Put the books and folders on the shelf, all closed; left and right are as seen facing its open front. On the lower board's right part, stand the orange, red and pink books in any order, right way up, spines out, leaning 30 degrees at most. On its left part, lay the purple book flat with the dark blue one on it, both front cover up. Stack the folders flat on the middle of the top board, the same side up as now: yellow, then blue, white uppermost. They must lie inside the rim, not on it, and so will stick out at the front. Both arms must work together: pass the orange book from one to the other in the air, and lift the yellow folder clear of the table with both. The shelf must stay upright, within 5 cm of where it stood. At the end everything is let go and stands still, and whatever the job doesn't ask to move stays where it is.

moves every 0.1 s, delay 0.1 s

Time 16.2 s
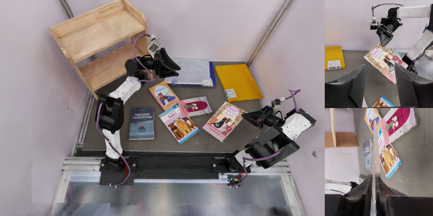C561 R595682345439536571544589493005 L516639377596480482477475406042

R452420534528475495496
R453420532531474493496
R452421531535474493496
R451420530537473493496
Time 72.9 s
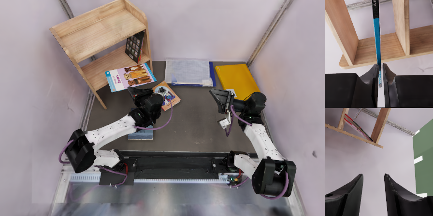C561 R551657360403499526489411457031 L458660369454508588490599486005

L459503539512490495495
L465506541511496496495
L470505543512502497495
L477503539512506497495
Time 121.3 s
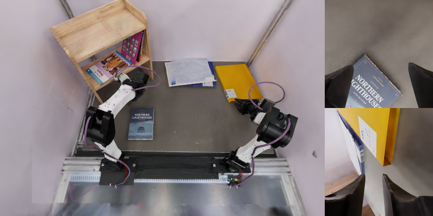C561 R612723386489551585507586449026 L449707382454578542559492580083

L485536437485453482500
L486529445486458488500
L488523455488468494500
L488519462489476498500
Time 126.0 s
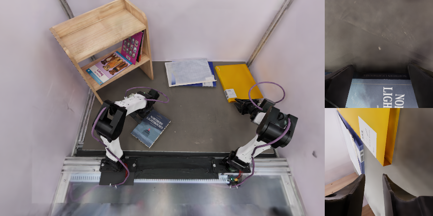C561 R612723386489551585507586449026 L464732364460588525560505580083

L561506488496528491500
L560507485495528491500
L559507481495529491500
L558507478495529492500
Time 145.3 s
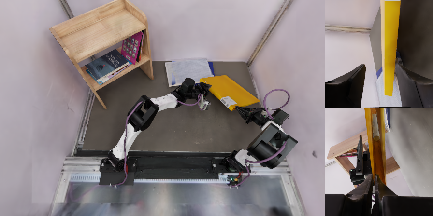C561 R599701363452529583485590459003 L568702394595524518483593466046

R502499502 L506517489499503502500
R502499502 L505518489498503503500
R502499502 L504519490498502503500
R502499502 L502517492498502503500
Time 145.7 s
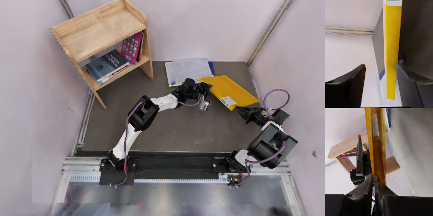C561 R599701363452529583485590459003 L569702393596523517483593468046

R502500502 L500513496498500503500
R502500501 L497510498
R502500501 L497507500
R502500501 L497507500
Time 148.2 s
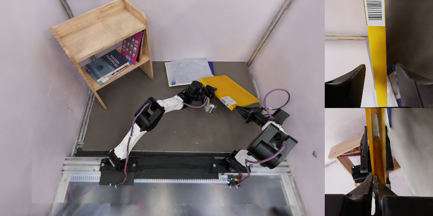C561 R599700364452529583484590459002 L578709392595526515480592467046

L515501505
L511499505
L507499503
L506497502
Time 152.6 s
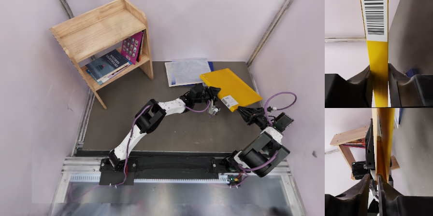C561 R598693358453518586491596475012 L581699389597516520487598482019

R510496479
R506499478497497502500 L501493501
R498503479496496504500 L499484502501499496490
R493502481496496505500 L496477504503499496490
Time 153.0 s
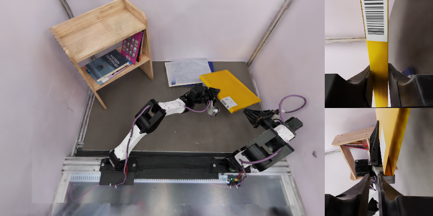C561 R605691353455518588493597476012 L581701388596519520485597482019

R489500486497496505500 L489460507505497496490
R489497491497497504500 L482443511508496496490
R491497495498497504500 L473426515510493496490
R494496497498498504500 L468416517512491495490
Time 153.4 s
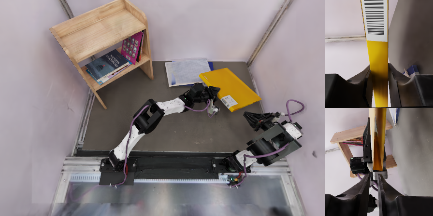C561 R604692350453519587493597475012 L579695388596518521485598484019

R495496498498498503500 L461417520511489496490
R497496499497499504500 L457424522510487498490
R497497499497499504500 L455435522508486500490
R497499499497499505500 L455442520507485501490
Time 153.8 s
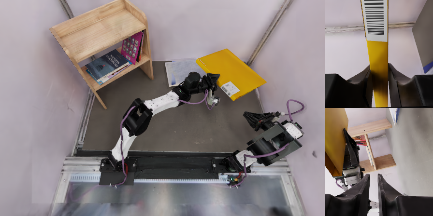C561 R604691349453519586494597476012 L570667391595509531492600496019

R496500498497499504500 L454444518507484502490
R497500499498500503500 L453442517508483502490
R498500499 L450439517511481503490
L448434517514480504490
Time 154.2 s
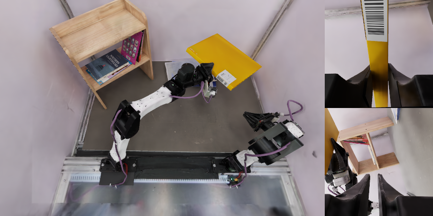C561 R603691349452519586490596474012 L560652394591507541491600501019

R498506512496493498500 L444430517517479505490
R498511525492486495500 L441425516519478506490
R496522550489477492500 L436426515517475505490
R498533569488472488500 L432429514515473504490
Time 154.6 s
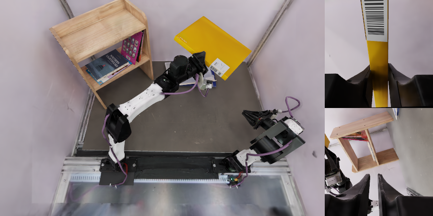C561 R602691353444520581492595471012 L544634397581506559483598513019

R498542581490475487514 L428436514509471500490
R499545586492479487514 L424444514503469496490
R499545587496485486510 L419451515499467492490
R499544588498489486500 L416458514496465488490
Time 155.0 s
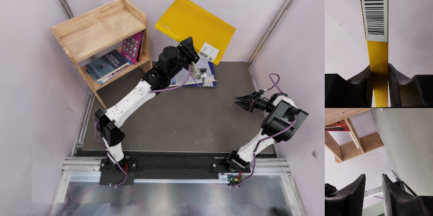C561 R599701377425531559510593463025 L526616399564501577478596517019

R498544589501493486500 L413465512494464485490
R497544589502495486500 L411470510494463483490
R497541584504498486500 L409476507494463483490
R497538579505500486500 L408480505495462484490
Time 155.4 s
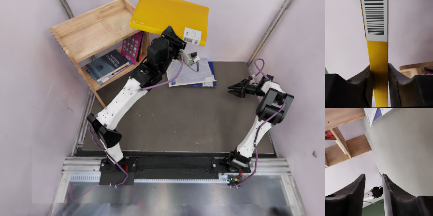C561 R597712404422538550523592467025 L503606401536499593483598508019

R497532564505503487500 L407484502495461486490
R499527554505504488500 L407487500496461488490
R502525535504504492500 L412493498497462490490
R505525523505504496500 L418501500496463492490
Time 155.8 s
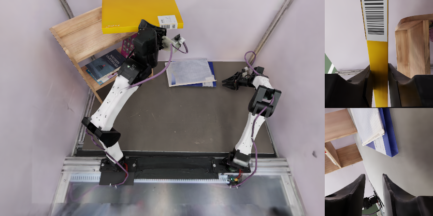C561 R595720420424542550531591471025 L481599401506499600492600501019

R505525513503504497500 L433508501496468495490
R505525510503503497500 L445509502496472496490
R504525506501503498500 L462512506496479498490
R503527504500503498500 L474514509496484499490
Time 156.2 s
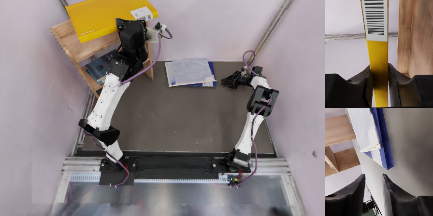C561 R596723425426541553532591474025 L456595398472500596499600500019

R502526502499502498500 L487515511496490499490
R502524502499502498500 L494515512496494500490
R503522502500502498500 L499514513497496500490
R503520503500502498500 L500513514497497500490
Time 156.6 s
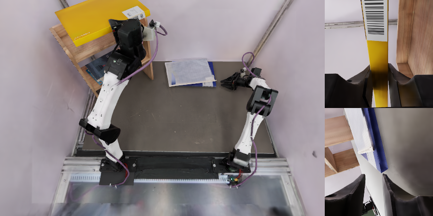C561 R596727425426541553532591474025 L451595397463501593500600499019

R503519502500502497500 L501513514497497500490
R502519502500502498500 L501513514497497500490
R502518502500502498500 L501512513497498500490
R502518501500502498500 L501509508
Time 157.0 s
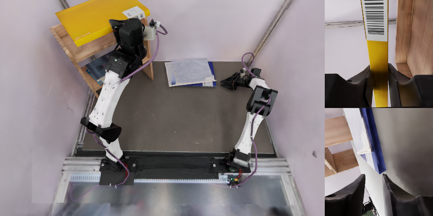C561 R596727426426541553532591474025 L451597400462502592500600497019

R502518501499502498500 L500503502
R502517500499502498500 L498496497
R502515501499502498500 L498494496
R502510501 L498495497
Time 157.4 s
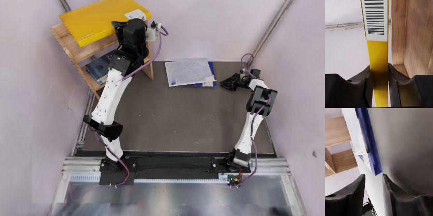C561 R596730425426541553532591474025 L451600402461505592499600495019

R502505502 L499497498
R502503502 L499497498
R501502501 L499497498
R501503500 L499497498
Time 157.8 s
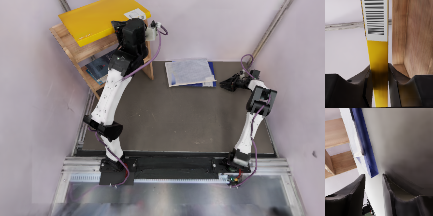C561 R596731426427541554532591474025 L451599401461504592500600495019

R501502500 L499497498
R501502500 L499497498
R501502500 L499497498
R501502500 L499498498
R501502500 L499497498
L499498498
L500498499
L500498499
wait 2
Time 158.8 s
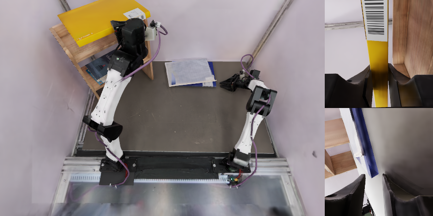C561 R596731426427541554532591474025 L451599401461504592500600496019

hold
R500494498500500500500 L498500497500498500490
R500488497500500501500 L495500493500497500490
R499488498 L495500493500497500490
R497489499 L496500494
R493491501 L498509498
R491492503 L500519503
R489492506 L501532508497499501490
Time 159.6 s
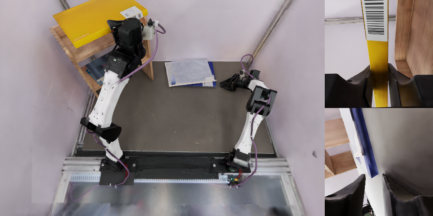C561 R596731426427541554532591474025 L449597398459502591501600498019

R486493508 L500539510497499500490
R483493510 L497544513
R479493512 L495546514499500498490
R478493513 L495544515
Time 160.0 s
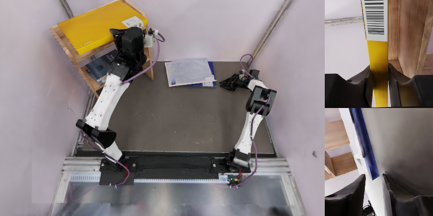C561 R595731427427542555532591473025 L448608399458506591499600493019

R478493513 L496539515502501497490
R479493513 L497532514503501497490
R480493513 L498527513503501498490
R481493512502499502500 L499520510503501498490
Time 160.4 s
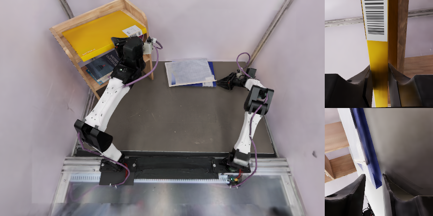C561 R591731430428543555534590472024 L445619403458507590500600492019

R482493512502499503500 L501516506503501499490
R485495509501499502491 L502512504503501500490
R487496508500498502491 L502510502
R490499505501498502477 L502508502501501501514
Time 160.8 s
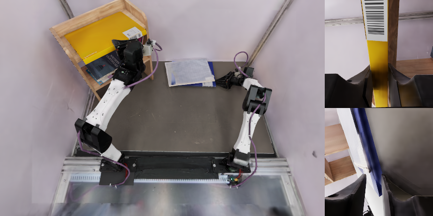C561 R589731432429544555534590472022 L445623404458505591501600495019

R491498503501498503484 L502508503500501501511
R491496500501497503491 L502510503499501501529
R492497499500498503500 L502515504498501502518
R493496500500498504500 L503518503496500502525
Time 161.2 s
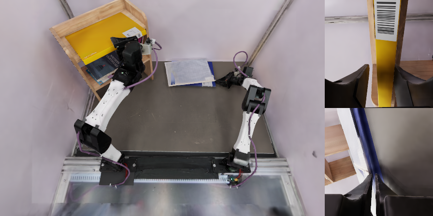C561 R589732433429544555534590473004 L444621403458501591503600500040

R493494500500498505500 L504521502495500503513
R493491500500498509496 L507520496495500503511
R493487500500497512496 L511521490494501503500
R494482501500497517496 L516521479494500503500
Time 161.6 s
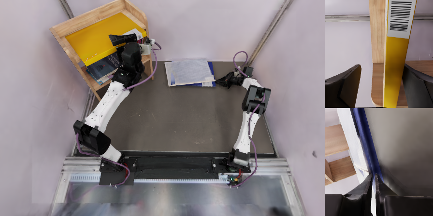C561 R589732433429544555534590473004 L444620403458500591503600502059

R494477501500497521496 L522521471494501503500
R495473501500497522496 L525521466493500503500
R495469501501497523496 L523521465493499504500
R496467499501496522496 L525533483491499505500
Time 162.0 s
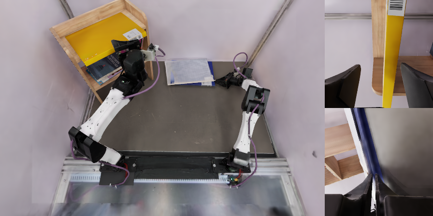C561 R588731434426536556525593472004 L449619392460499592504600503061

R496468496501496521496 L529548501488501507500
R497473494501495517497 L541567521485504508500
R497476493501495514497 L554581532484507509500
R496479492500494511497 L565592538483510508489
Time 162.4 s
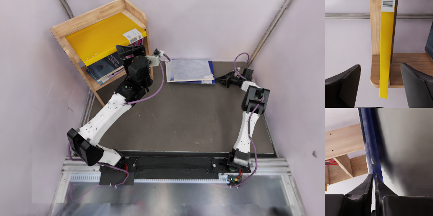C561 R588728436423528558514595473003 L455623389462500592503600501061

R496481492500494510497 L569597538483513508489
R497482492500494509497 L568595534485514506491
R497482492500494509497 L568593531487516504500
R496483492500494508497 L568593528488517502500
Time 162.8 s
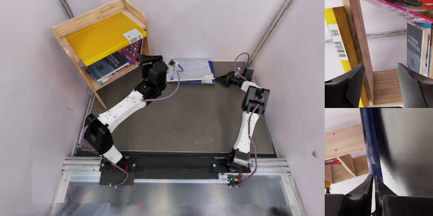C561 R588727436422526558512595473003 L473644399471509595497599489050

R496485492501494507497 L568595527488518501500
R496488493501495505498 L568597525488519500500
R496490494501496504498 L567598523488520500500
R496493495501497502498 L567599520488521498500
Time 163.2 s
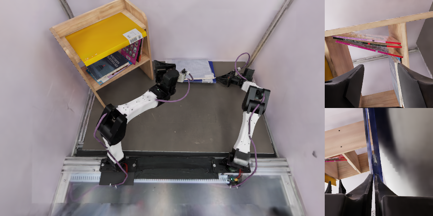C561 R588724435420522556507596472002 L491664407486516598495598483050

R497495496 L567598518489522497500
R498497498 L567596516490523495500
R498497499 L568594515491523494500
R499498500 L566587513492523492500
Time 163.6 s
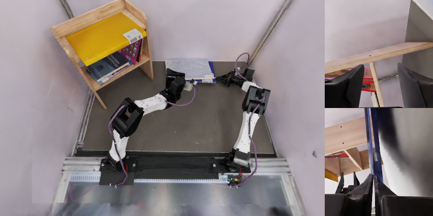C561 R587723434418520554506596473002 L507688414505524597494597476050

R499498500 L564579511493523491500
R500498500 L557565507494521490500
R500498500 L550556504495519491500
R501498500 L539545501496515492500
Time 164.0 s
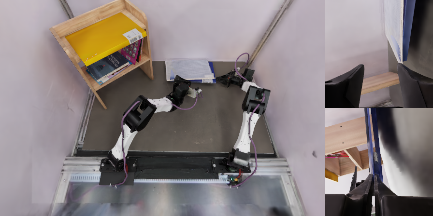C561 R587724434418520554506596473002 L521707418523528593495596472050

R501497501 L530539499496512494500
R501497501 L520532496496508497500
R500497501 L514527496496506499500
R500497501 L510525495496504500500
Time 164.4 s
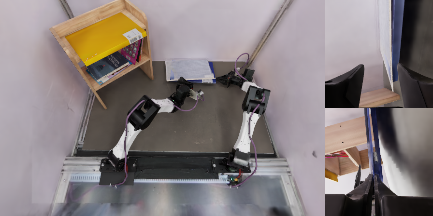C561 R587724433418520554506596473002 L529713419535526590499596473050

R501497501 L508526495495503501500
R501498501 L506527495495502501500
R501498502 L505528495495502502500
R500499502 L504527495495501502500
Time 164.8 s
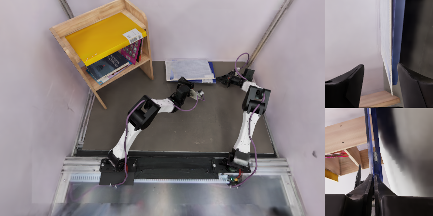C561 R587723433418520554506596472002 L530713419537525589500596473050

R501499502 L504520495496501502500
R501499502 L503510496
R501499502 L502501498
R501499502
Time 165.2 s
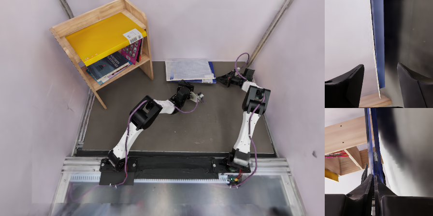C561 R587723433418520554506596472002 L531719418538529588498595469050

R501499502
R501500502 L498499500
R501499502 L499498500
R501499502 L499497501
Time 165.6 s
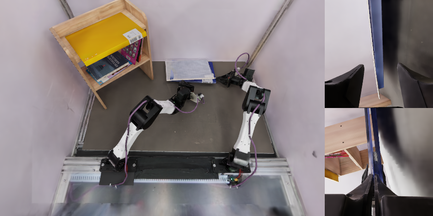C561 R587723433418520554506596472002 L531720418538530588498595469050

R501499502 L499497501
L499496501
L499496501
L499497501
L501498506
L504498511500501501500
L507501518
